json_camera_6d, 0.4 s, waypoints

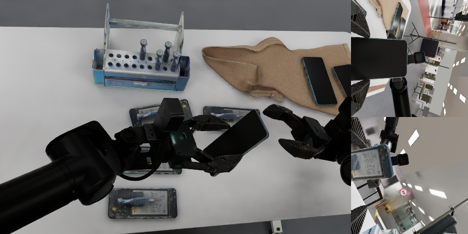R 202 16 789, -89 -21 -40, -18 -65 74, 94. L 136 53 769, 92 -4 38, 27 77 -58, 74. Camera 889, 15 -39 -91
{"right": {"position": [0.202, 0.016, 0.789], "rotation": [0.420, -0.729, -0.541, -0.179, -0.651, 0.738], "gripper": 0.094}, "left": {"position": [0.136, 0.053, 0.769], "rotation": [0.269, -0.637, -0.722, 0.271, 0.770, -0.578], "gripper": 0.074}}

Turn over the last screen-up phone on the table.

{"right": {"position": [0.197, 0.019, 0.779], "rotation": [0.494, -0.723, -0.483, -0.206, -0.637, 0.743], "gripper": 0.094}, "left": {"position": [0.149, 0.016, 0.750], "rotation": [0.039, -0.673, -0.738, 0.278, 0.717, -0.639], "gripper": 0.055}}
